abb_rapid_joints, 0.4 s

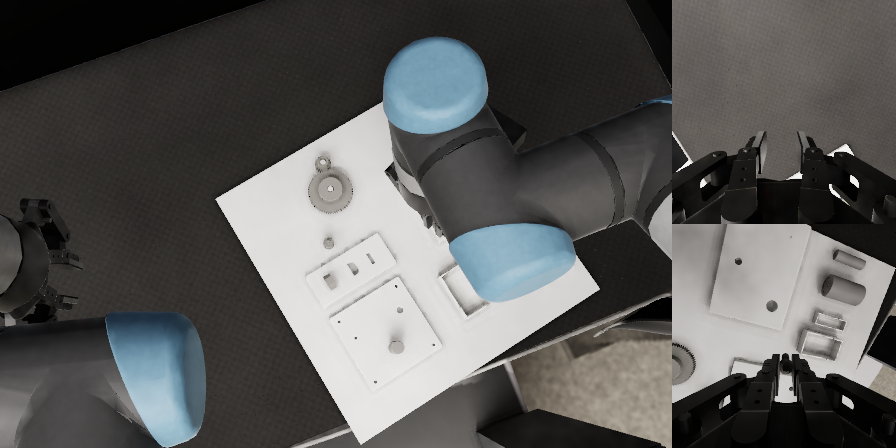R joints -177 -85 115 -109 -96 64, 421 -117 136, -19 -11 -98, -85 -48 22, 11. L joints -193 -93 111 -108 -90 -81, 469 280 224, 0 0 -100, 93 -37 0, 28. Camera 317 44 833, 19 -7 -98, -32 -95 0
T_ROB_R: MoveAbsJ [-177.0,-84.7,114.8,-108.6,-95.7,64.1], vmax, fine, tool0;
T_ROB_R: g_MoveTo 11.2;
T_ROB_L: MoveAbsJ [-192.7,-92.7,111.1,-108.2,-90.3,-80.8], vmax, fine, tool0;
T_ROB_L: g_MoveTo 27.9;

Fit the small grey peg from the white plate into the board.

T_ROB_R: MoveAbsJ [-176.6,-85.4,114.7,-107.8,-95.8,64.5], vmax, fine, tool0;
T_ROB_R: g_MoveTo 0.5;
T_ROB_L: g_MoveTo 27.7;
